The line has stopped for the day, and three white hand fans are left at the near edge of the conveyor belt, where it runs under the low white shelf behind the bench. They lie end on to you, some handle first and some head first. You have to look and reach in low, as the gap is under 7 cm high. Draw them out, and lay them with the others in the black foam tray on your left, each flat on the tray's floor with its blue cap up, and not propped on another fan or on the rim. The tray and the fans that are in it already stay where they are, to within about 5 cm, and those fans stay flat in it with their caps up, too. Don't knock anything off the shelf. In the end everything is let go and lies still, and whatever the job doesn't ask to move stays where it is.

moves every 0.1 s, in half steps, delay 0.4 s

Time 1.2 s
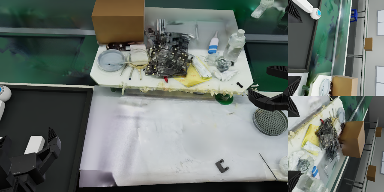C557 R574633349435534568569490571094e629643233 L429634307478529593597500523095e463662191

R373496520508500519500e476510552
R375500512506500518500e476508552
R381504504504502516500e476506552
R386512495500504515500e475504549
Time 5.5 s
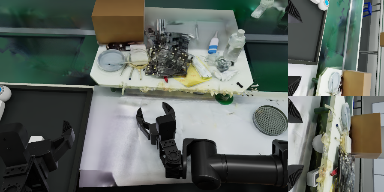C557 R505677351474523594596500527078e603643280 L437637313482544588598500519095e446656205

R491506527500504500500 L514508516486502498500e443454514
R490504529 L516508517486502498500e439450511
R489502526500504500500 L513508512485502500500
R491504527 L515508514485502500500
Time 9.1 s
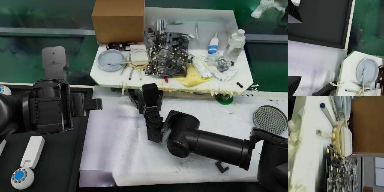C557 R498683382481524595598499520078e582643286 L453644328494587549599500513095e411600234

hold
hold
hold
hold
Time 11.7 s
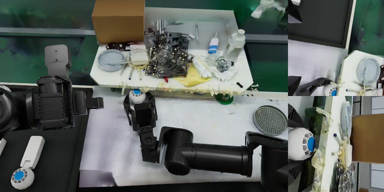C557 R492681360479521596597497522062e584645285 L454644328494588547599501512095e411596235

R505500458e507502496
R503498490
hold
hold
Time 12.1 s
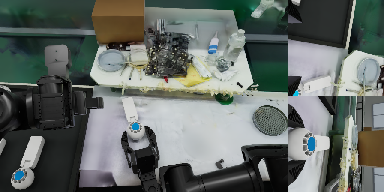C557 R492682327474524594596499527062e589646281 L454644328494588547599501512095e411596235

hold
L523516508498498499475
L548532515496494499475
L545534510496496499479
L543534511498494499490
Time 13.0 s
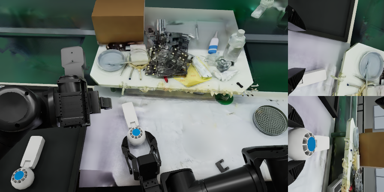C557 R493682324473524593596500528062e590646281 L462649331493589546599500516071e415599240

L551544511496492499500
L546548512496494499500e537506531
L546552514496494501500e537504531
L540548513498494501500
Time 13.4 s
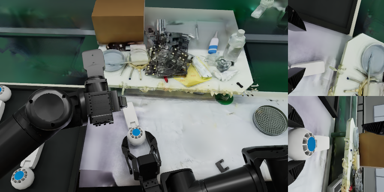C557 R493682324473524593596500528062e590646281 L473656334491589544598500521071e421600247

L533552509
L524558504498496499500
L518556501
L516544502e520504511
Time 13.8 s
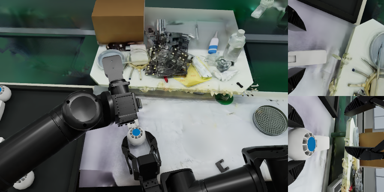C557 R493682324473524593596500528062e590646281 L483665337490590541597499526071e429603253

L506536502e513498507
L498526499
L496522501
L501520498
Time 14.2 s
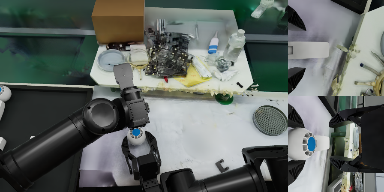C557 R493682324473524593596500528062e590646281 L488675339489591541596499528071e434607255

L501518498
L501518498
L498518499
L499518498
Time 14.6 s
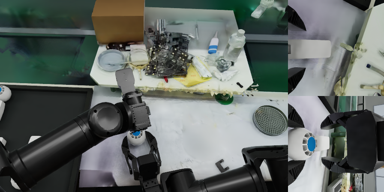C557 R493682324473524593596500528062e590646281 L488680339489591541596499528071e435608256

L501512498
L501506498
hold
hold
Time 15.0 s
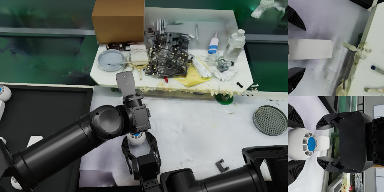C557 R493682324473524593596500528062e590646281 L488683339489591541596499528071e436609256

hold
R500500500500500500515 L500502500500498500460
R500500500500500500515 L500502500500498500460
R500500500500500500514 L500500500500500500460
R500502500500500500507 L498498499499500502460
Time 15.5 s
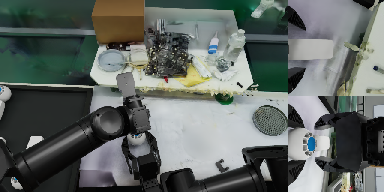C557 R493682324473524593596500528062e590646281 L488684339489591541596499528071e436609256

L498498499499500502461
L500498500500500500461
L500498500500500500461
L500500500
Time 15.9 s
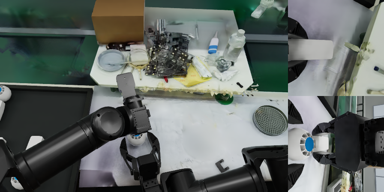C557 R493682324473524593596500528076e590646281 L488685339489591540596499528040e436610256

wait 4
L501460496
L500422492
L481396495502504499490
L456398495502506499490
L434432499502506501490
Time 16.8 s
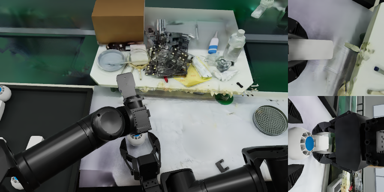C557 R493682324473524593596500528077e590647281 L488684338488591540596500528040e435609255

L429466502502508501490
L426486499500510500490
L448490501
L445494504502504501490
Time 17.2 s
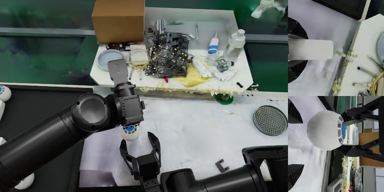C557 R493682324473524593596500528077e590647281 L483667336489591540597500526040e429601253

L439498503501508498490
L416498505500506500490
L443498504
L445500504499504502490
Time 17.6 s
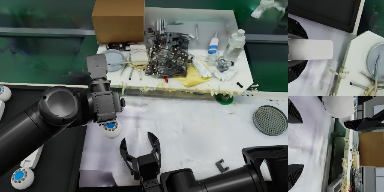C557 R493682324473524593596500528077e590647281 L471663336492591541598500520040e422597248

L436502506500506500490
L415500509502504501490
L443498506
L445498504499502502490
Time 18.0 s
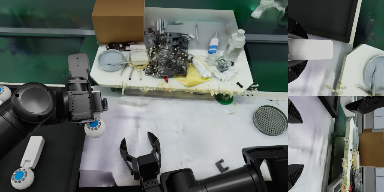C557 R493682324473524593596500528077e590647281 L460663337494591541599500515040e418594244

L438500506500506500490
L419500510
L442500508500500500490
L447500507500502500490
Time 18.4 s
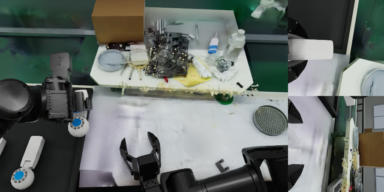C557 R493682324473524593596500528077e590647281 L447663338496591542599500511040e415592242

L436500508500504500490
L419498510499504502490e501500502
L443498506e501504502
L452500508
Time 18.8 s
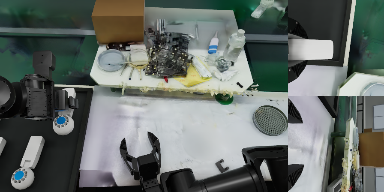C557 R493682324473524593596500528077e590647281 L436664340497591542600500508040e414590241

L444502510501504498490
L423500511500504500490
L449498505
L451504506500502500490
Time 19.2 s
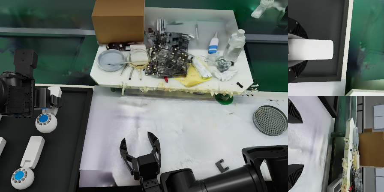C557 R493682324473524593596500528077e590647281 L423663341498591542600500505040e415590241

L440512509500504500490
L421514508499502502490
L449508505
L462528504499502502490
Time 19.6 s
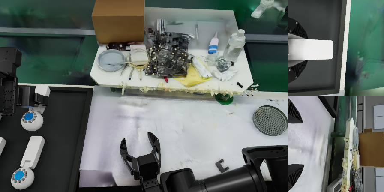C557 R493682324473524593596500528077e590647281 L412664343500591542600500502040e416588243

L469546506
L469554500
L473546499
L485526500
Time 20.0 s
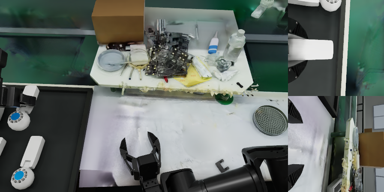C557 R493682324473524593596500528077e590647281 L401666345500591542600500499040e419588246

L495524497
L500524500
L501526498
L501522498
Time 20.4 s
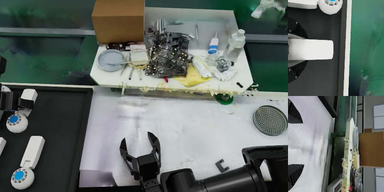C557 R493682324473524593596500528077e590647281 L395674346500591542600500499040e422591249

L499518498
L500518500
L500518500
L501518498
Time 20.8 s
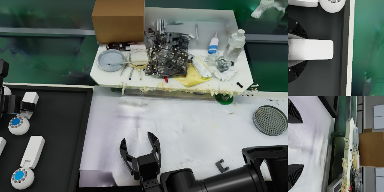C557 R493682324473524593596500528077e590647281 L395679346500591542600500499040e423594249

L501512498
L501506498
hold
hold
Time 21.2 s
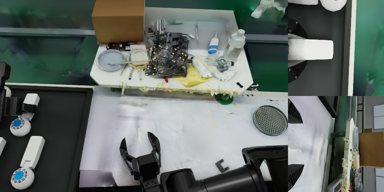C557 R493682324473524593596500528077e590647281 L395682346500591542600500499040e424595250

hold
L500502500500502500519
L500502500500502500519
L501502498500500500517
L501502498500500500508
hold
